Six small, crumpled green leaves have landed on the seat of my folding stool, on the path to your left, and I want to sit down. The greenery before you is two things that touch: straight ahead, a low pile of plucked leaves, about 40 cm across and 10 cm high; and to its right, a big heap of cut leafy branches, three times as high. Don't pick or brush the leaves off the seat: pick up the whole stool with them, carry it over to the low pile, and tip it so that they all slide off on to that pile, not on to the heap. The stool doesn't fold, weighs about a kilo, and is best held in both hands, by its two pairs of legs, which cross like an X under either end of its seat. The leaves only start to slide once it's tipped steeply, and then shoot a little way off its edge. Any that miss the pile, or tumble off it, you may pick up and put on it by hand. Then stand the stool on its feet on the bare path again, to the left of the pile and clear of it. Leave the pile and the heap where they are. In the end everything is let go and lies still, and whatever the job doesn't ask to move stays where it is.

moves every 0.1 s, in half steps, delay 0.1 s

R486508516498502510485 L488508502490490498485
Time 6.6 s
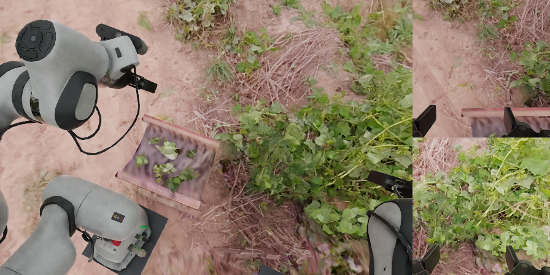C563 R613649292518589542591502458090e533604164 L452644367520586547590502457089e401606222

R472516533499506519485 L474514507478482498485
R451530558495510534486 L454526511463468495486
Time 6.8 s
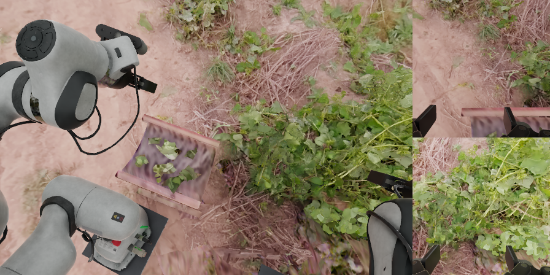C563 R613650292517589542590503457082e534604165 L451645367519587546591501459082e401606222

R433538579495512546500 L442528519451458492500
R423542593491512552500 L437532527442452490500
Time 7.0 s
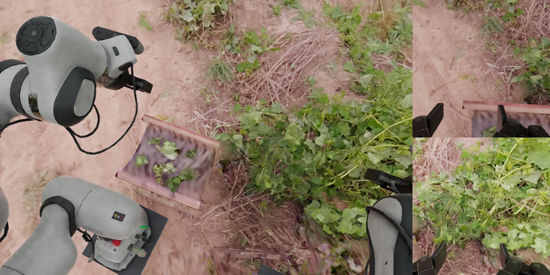C563 R611651293514590542589507456075e534602165 L448647366518589542593499463074e403605223

R422542600492514557500 L437534531438450490500
R420544601492514557500 L439540535435448489500
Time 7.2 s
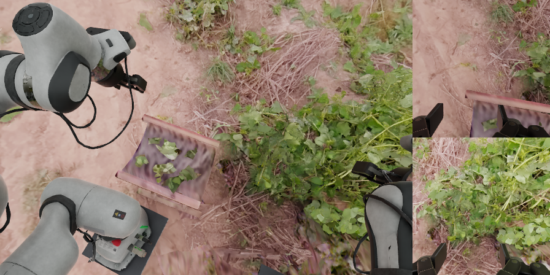C563 R603657300501591541586520453075e540597169 L442651366515594530597491478075e407598228

R421546599492516557500 L441544534435448489500
R420550592492516557500 L443546530435448489500
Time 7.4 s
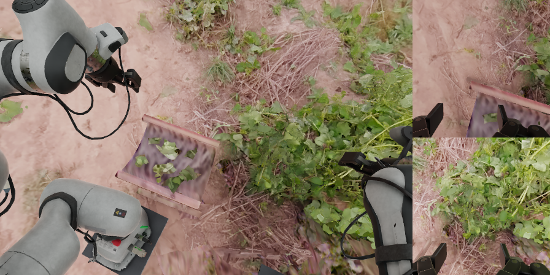C563 R597661306489591539581531449075e545591175 L437654368515597517599486492075e410591236

R419552586492516557500 L444548527435448489500
R417554578493518556500 L448552525436446491500
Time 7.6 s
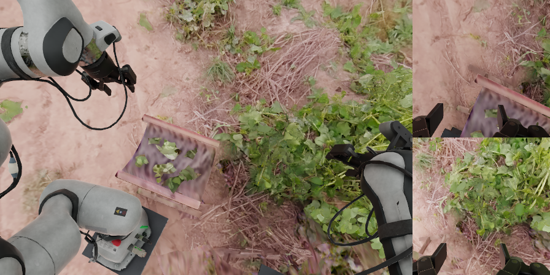C563 R590666312478590538574541446075e550587181 L432659369516599504598484507075e413585246

R416556572493518556500 L449554523436446491500
R411560563493518556500 L454560520436448491500
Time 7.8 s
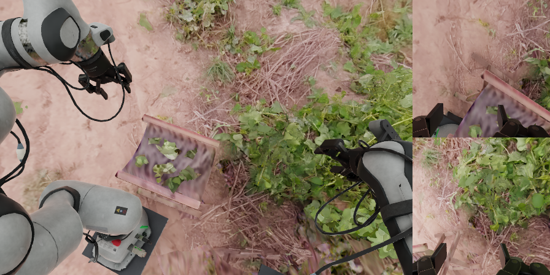C563 R584671316467587537565550443075e555584186 L427664369519598491596483523075e416581256

R408564553493518556500 L456562519436448491500
R405572543493516556500 L461566516436448491500
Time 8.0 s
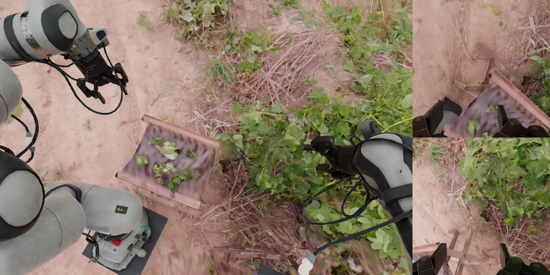C563 R577675320456582538554558439075e560581192 L423669369524595478592486538075e417578267

R404580533494514553500 L463570515436446491500
R400586521494514553500 L468574512436448491500
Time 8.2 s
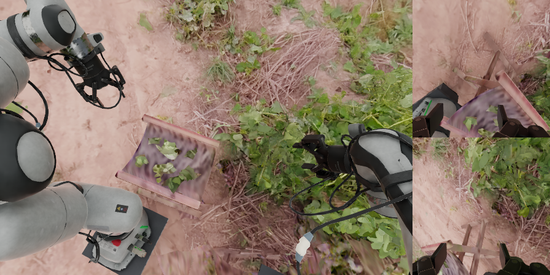C563 R571679323448577538545562436075e563580196 L421674369528591470587489548075e418577275

R398588513495514550500 L472578511436448491500
R394592502495514550500 L479582507436448491500
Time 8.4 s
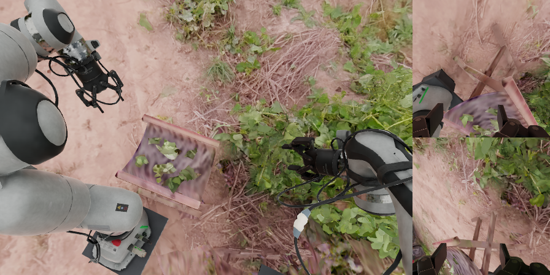C563 R563685324439569539534567434075e566578202 L418680369535585461580495560075e419577287

R392594492495514550500 L482584505436448491500
R385594480494514553500 L488588499436448491500
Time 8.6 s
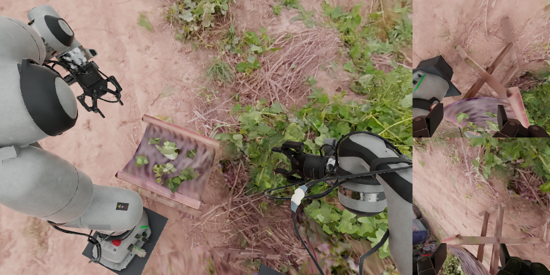C563 R552693324430559541519570431075e568577211 L416688368545575452569506572075e419580302

R381596472494514553500 L494590497436448491500
R377598464493514551500 L503594489436448491500
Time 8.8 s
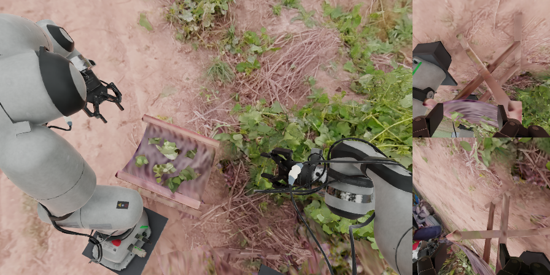C563 R543700322424549543506571430075e569577220 L416696366553566447559516579075e419584312

R375602457495514550500 L510594485437450493500
R372602450494512548500 L523592479439452492500
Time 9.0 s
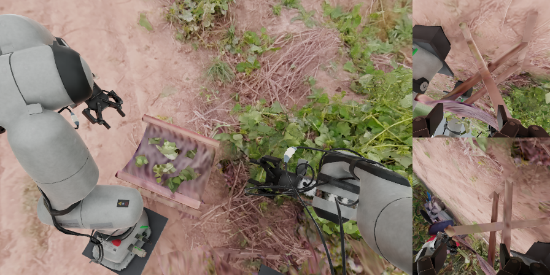C563 R533707319420538546493570429075e568578231 L416703364562556445548527583075e418589322

R369604445495512546500 L533590476441452491500
R371600444495512541500 L544578472446456492500
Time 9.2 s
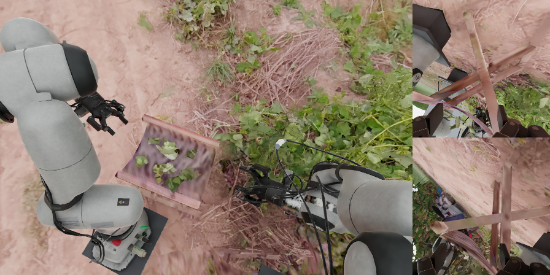C563 R523713315417528548481567429075e566582244 L418711361570546446539539583075e416595330

R371594444496510539500 L553570467451460492500
R386576452496510531500 L563550464460466494500
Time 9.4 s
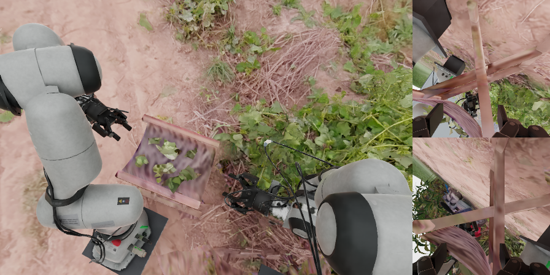C563 R513719310415519550471564428075e563588258 L421718359577538448531550581075e415601336

R400560465498508526500 L568534462468472495500
R419540484499506519500 L570514465475478495500
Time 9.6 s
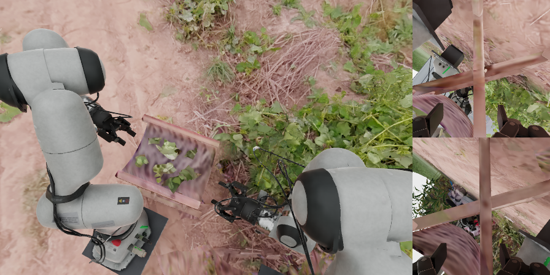C563 R504725305415512552465559428075e559596270 L425723356581531451525557578075e415604340

R431524498500504513500 L565504470480482497500
R455512506502504508500 L549500481487486500500
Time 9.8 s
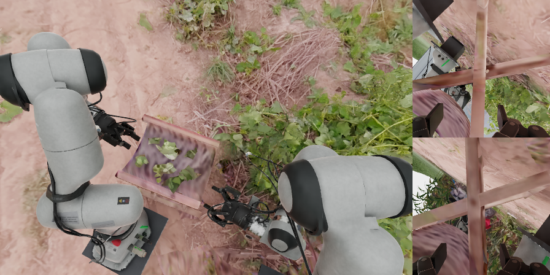C563 R498728303415509553461557428075e557602277 L429725353584527453523561575075e415606341

R475502509503502505500 L531498490492490502500
R489498508 L519496497497494504500
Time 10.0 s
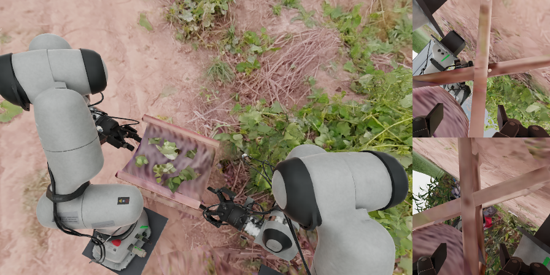C563 R495730303415507553459555427075e555605279 L432725351585524454522564574075e415606341

R495496507 L514496501
R496496505 L514494501
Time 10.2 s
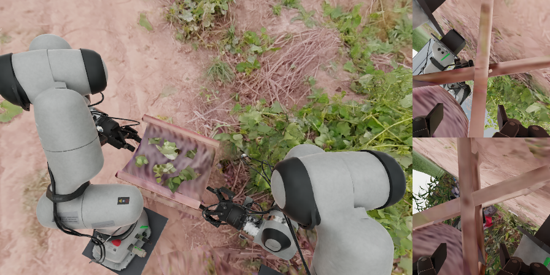C563 R494730303415507553459555427075e555606279 L432725351586524454521564574075e415606341

R496498505 L514494501
R495498503 L513494500
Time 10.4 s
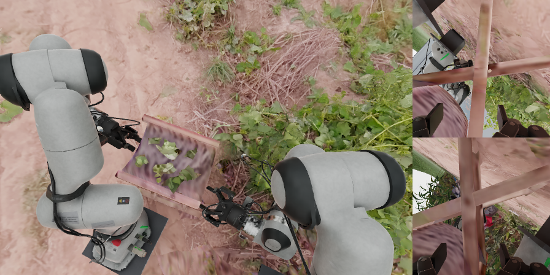C563 R494729303415506553459556428075e555606279 L433725351586524455521564574075e415606341

R496500500 L509492500
R496502497 L504492500
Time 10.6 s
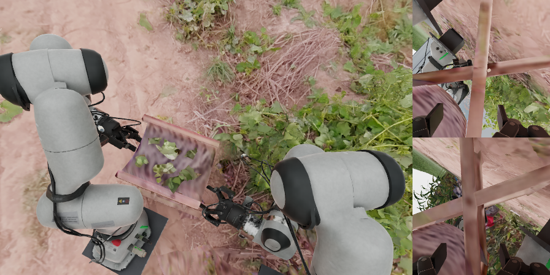C563 R494729304416506554458556428075e555606279 L434725351586525455520565574075e415605341

L502494499
hold
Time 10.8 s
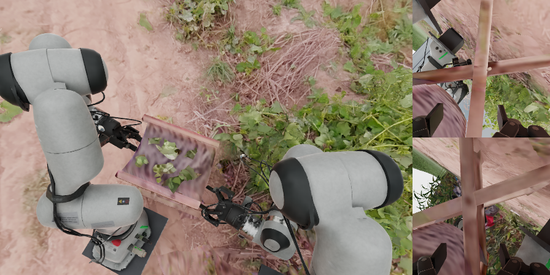C563 R494729304416506554458556428075e554606279 L434725351586525455519565574075e416604340

hold
L496502500
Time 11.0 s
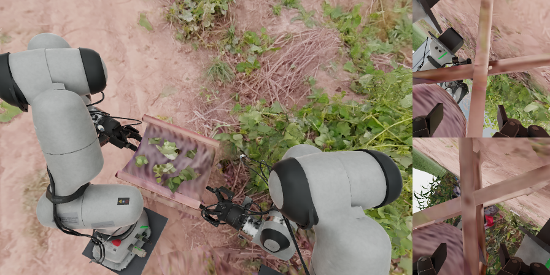C563 R494729303416506554458556428075e554606280 L435724351586526456519564574075e416604339

L496504502
L496504502
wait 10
R486496516503500496500 L520508496502500495500
R471492531505500493500 L544514490503500494500
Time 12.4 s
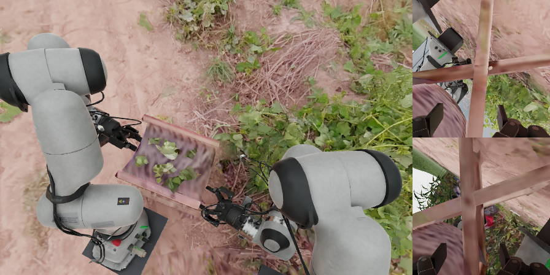C563 R494729304416506554458556429075e554606280 L435724351586526456519565574075e416604339

R448492543504498491500 L569518477504500491500
R430492546504496491500 L587522463506502490500
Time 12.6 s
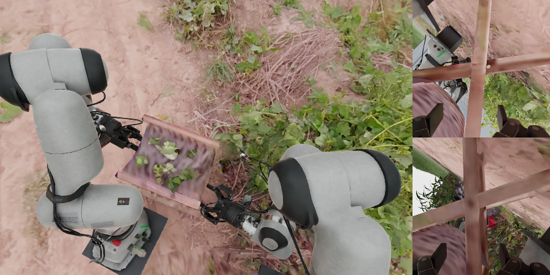C563 R493729307417506555457557430075e554606280 L437725352587525457518564574075e416604340

R426488544504494491500 L586522457507502492500
R430488539501494493500 L576518455508502494500
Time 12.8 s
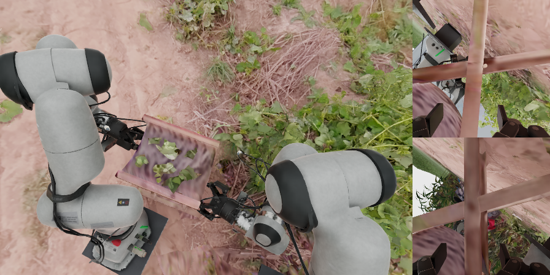C563 R489730309417506556458559431075e552606279 L441726351587523457520564574075e418605340

R444490532500496496500 L561510461506500494500
R455490526 L550506467505500497500
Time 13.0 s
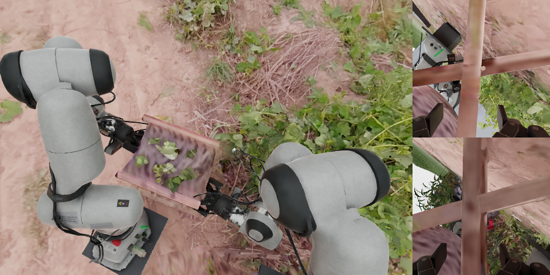C563 R483730313417506555460561432075e549605278 L448729347587522456521563575075e420605341

R473492517 L533500476505500497500
R485494510495498498500 L520496483505500497500
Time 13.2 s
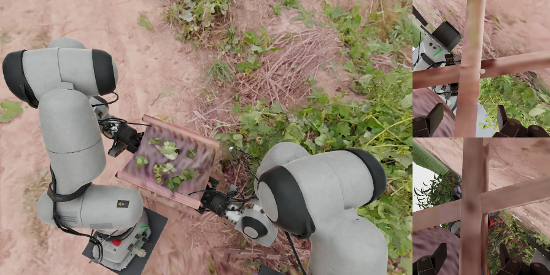C563 R480729315416506555460562432075e548605278 L451730346587522456521563574075e421605341

R493496504495498498500 L513492486507500496500
R496496502495498498500 L510492488507500496500
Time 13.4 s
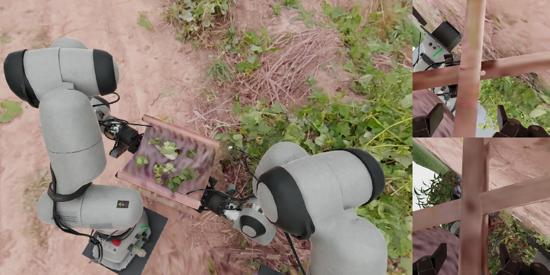C563 R479729316416506554461562433075e548605278 L452730345587522456521564574075e422605341

R496496502493498499500 L510492488505500497500
R496496502493498499500 L510492488505500497500
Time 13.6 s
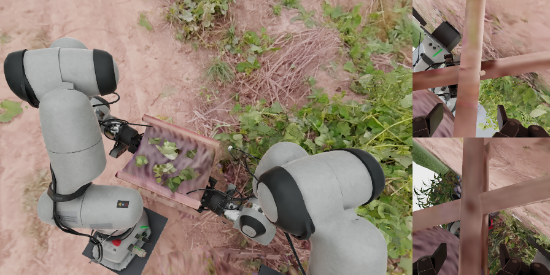C563 R479729316416506554461562432075e548605278 L452730345587522456521563575075e422605341

R496494502 L510492490
R496490500 L508490494
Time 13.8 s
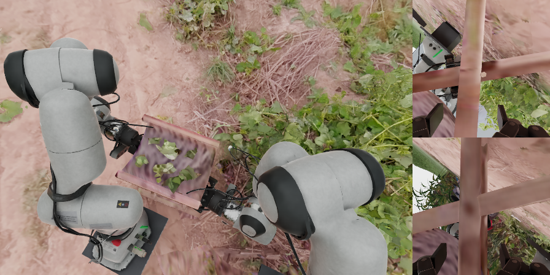C563 R479730316416507554461561431075e548605278 L453731344587522456522563575075e422605341

R497490499 L504488500
R499492498 L501490502
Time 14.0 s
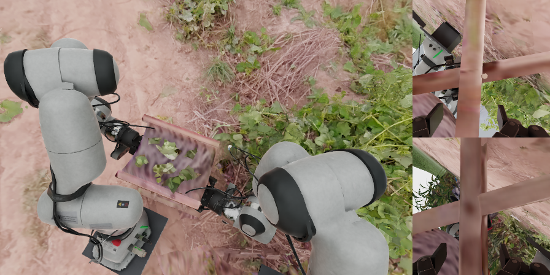C563 R478729316416508554461560430075e548604277 L454731343587522456523562575075e422604341

R501496497 L497492504
R503500496 L497496504
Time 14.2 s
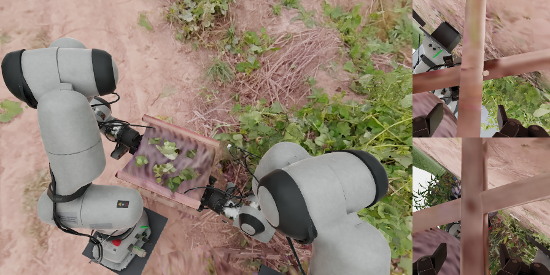C563 R478728316416508553462560430075e548603276 L454730344587522457522561576075e422604340

R504502495
R504502495
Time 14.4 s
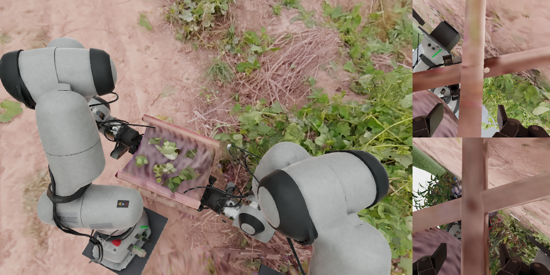C563 R478728317416508553462560430075e548603276 L454729344588522457522561576075e421603339

R504502495
R503502496
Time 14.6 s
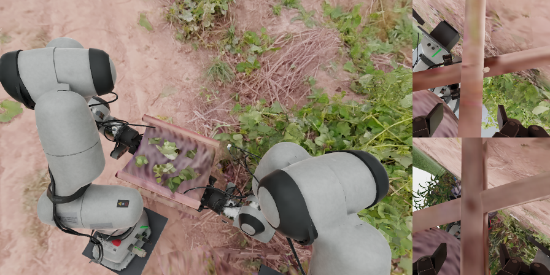C563 R478729316416508553462560430075e548603276 L454729344588522458522560577075e421603339

hold
hold
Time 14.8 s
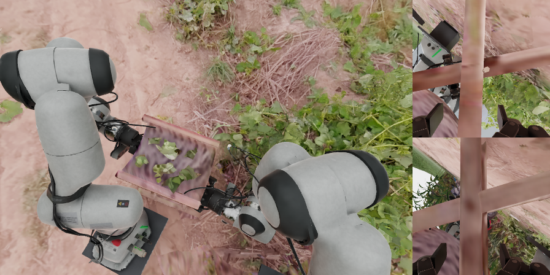C563 R478729316416508553462560430075e548603276 L454729344588522457522560577075e421603339

hold
hold
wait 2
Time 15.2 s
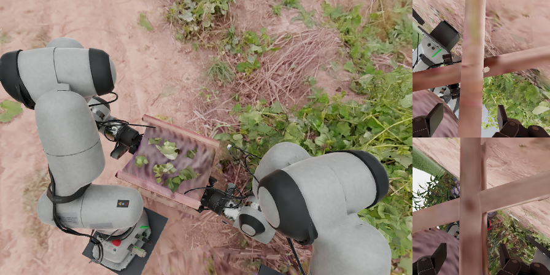C563 R478729316416508553462560430075e548603276 L454729344588522457522561577075e421603339

hold
hold
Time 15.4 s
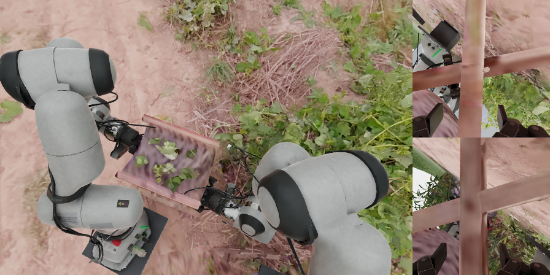C563 R478729316416508553462560430075e548603276 L454729344588522457522561576075e421603339

hold
hold
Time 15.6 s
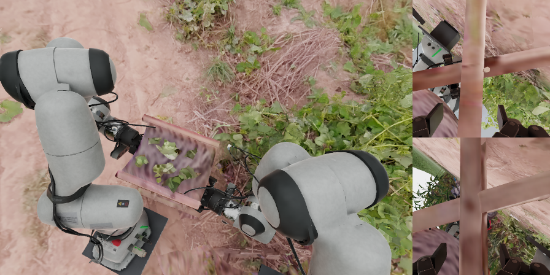C563 R478729316416508553461560430075e548603276 L454729344588522457522561576075e421603339

hold
hold
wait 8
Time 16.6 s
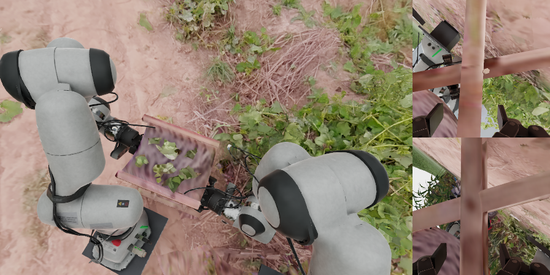C563 R478728316416508553461560430075e548603276 L454729344588522457522561576075e421603340

hold
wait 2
R503502501500500500460 L501498497500500500460
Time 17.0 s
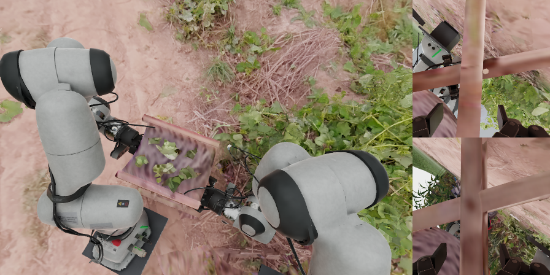C563 R478728316416508553461560430075e548603276 L453730344588522457522561576075e421603340

R503502501500500500460 L501498497500500500460
R500502500500500500460 L501498497500500500460
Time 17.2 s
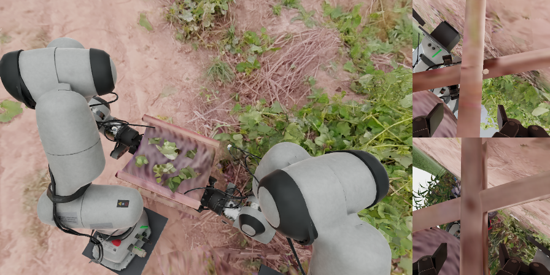C563 R478728316416508553461560430065e548603276 L453730344588522457522561576066e421603340

R500502500500500500460 L501498497500500500460
R499500498500500500460 L502498499500500500460
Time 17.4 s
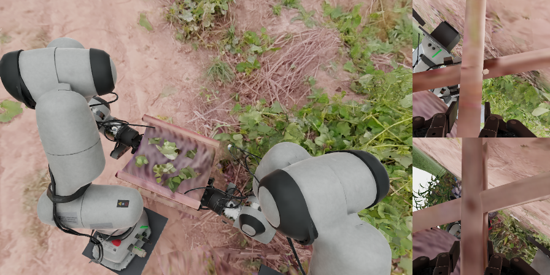C563 R478729316416508554461560430037e548603276 L453730344588522457522561576037e421603340

R500500500500500500468 L502498499500500500466
R499500498500500500470 L501498497500500500470
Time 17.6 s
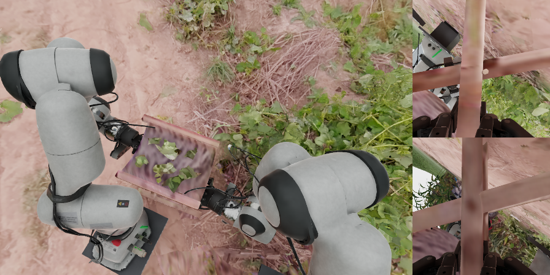C563 R478728316416508554461560430030e548603276 L453730344587522457522561576030e421603340

R499500498500500500470 L501498497500500500470
R499500498500500500470 L501498497500500500470
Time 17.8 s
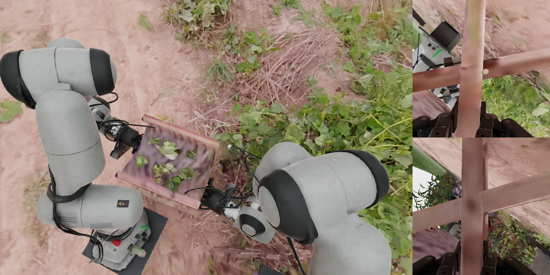C563 R478728316416508554461560430030e548603276 L453730344587522457522561576030e421603340

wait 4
R500478504 L505476502
R500454509 L511452503
R509414518 L520412512
R519374526 L529372521
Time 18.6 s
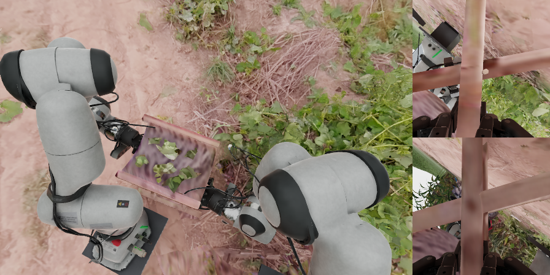C563 R479728316416508554461560431030e548603275 L454729344587523456522561576030e422603339

R539338538498500501490 L548338531497498499490
R554316542 L562318535
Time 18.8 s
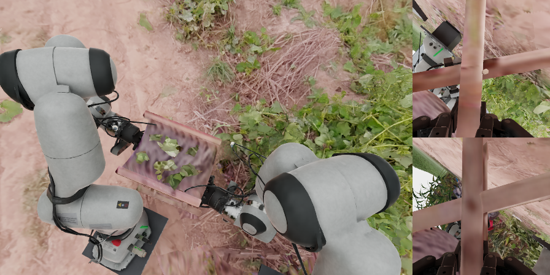C563 R480723318417508555460560431030e550598271 L455724347586523455522562576030e423599336

R574312542496500500490 L582318536495498498490
R589318539495498503490 L597326533495498498490
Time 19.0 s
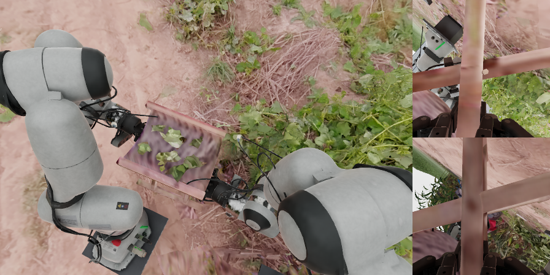C563 R483713322417508556459560431030e553590261 L459713351586524455522562575030e424593329

R607336540495500503490 L615346534493498499490
R619352541493500504490 L628364536492498498490
